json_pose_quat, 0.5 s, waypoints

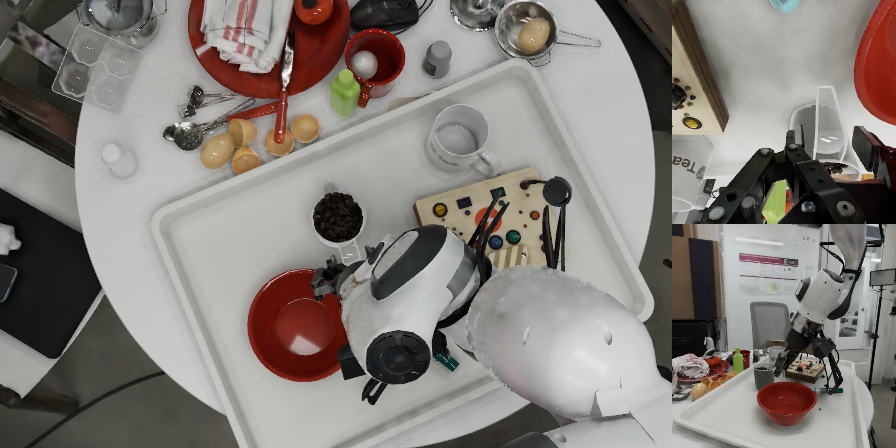R 569 9 84, 47 -3 -88, 8 100 0, 44. Camera 406 96 1305, 17 -7 -98, -34 -94 0
{"arm": {"position": [0.569, 0.009, 0.084], "rotation": [0.243, 0.037, 0.969, -0.007], "gripper": 0.044}}

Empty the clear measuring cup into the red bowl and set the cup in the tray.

{"arm": {"position": [0.568, 0.010, 0.084], "rotation": [0.241, 0.031, 0.970, -0.005], "gripper": 0.004}}
